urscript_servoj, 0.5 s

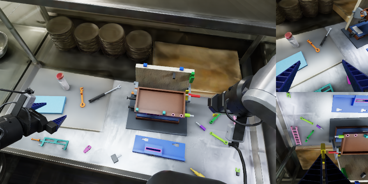R joints -123 -72 81 -102 73 -87 -34, 417 -157 268, 22 1 -98, -7 100 -1, 7. L joints 46 67 58 -121 109 50 117, 342 425 190, 76 -29 -58, -34 -94 2, 103. Camera 95 54 851, 50 10 -86, 19 -98 0
servoj([-2.1390, -1.2540, 1.4162, -1.7721, 1.2719, -1.5143, -0.5869]) # right
rq_move(237) # right
servoj([0.8094, 1.1662, 1.0042, -2.1156, 1.9042, 0.8644, 2.0368]) # left
rq_move(0) # left

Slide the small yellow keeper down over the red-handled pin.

servoj([-2.0866, -0.9387, 1.4535, -1.3896, 1.3419, -1.4575, -0.6765]) # right
rq_move(255) # right
